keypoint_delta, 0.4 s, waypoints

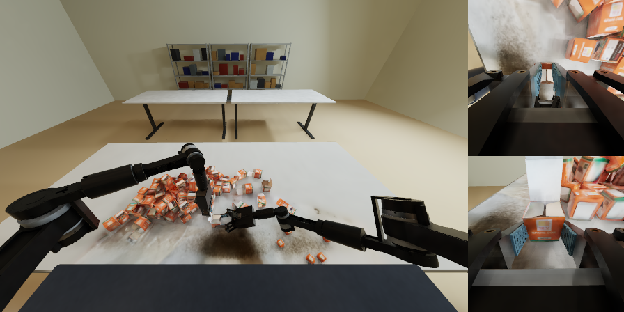R -88 750 341, -92 40 4, 4 0 100, 47. L -133 655 344, 0 100 -1, 3 1 100, 18. Base. Camera 772, 0 63 78, 100 0 0

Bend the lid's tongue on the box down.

R502502500500501505500501496 L502502500501501505501501496 B500500500
